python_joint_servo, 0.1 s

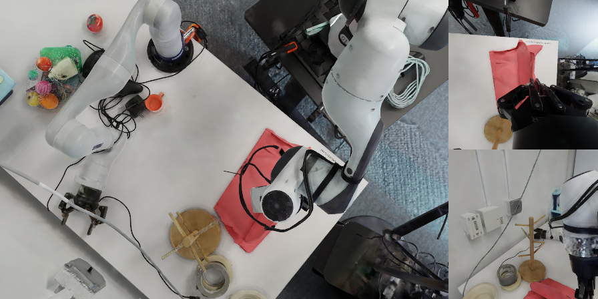R joints 18 20 7 -120 10 127 5, 459 244 195, -28 6 -96, -20 97 12, 9. Camera 641 147 1439, -8 -10 -99, -78 62 0
arm.servo_j([0.310, 0.350, 0.115, -2.099, 0.169, 2.215, 0.091])
arm.gripper.move(0.009)

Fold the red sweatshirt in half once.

arm.servo_j([0.331, 0.391, 0.138, -2.125, 0.218, 2.325, 0.134])
arm.gripper.move(0.000)
